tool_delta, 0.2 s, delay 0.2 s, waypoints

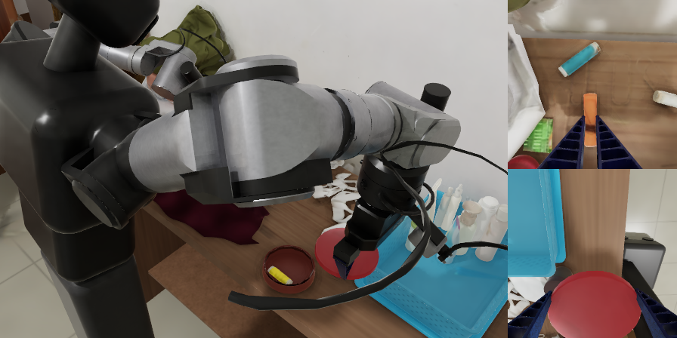R 182 625 519, -1 100 0, -68 -1 -74, 96. L -96 769 1126, 36 83 44, 77 1 -64, 14. Camera 790, 0 64 77, 100 0 0

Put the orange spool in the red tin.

R500501500501500500484 L531503439499501500486
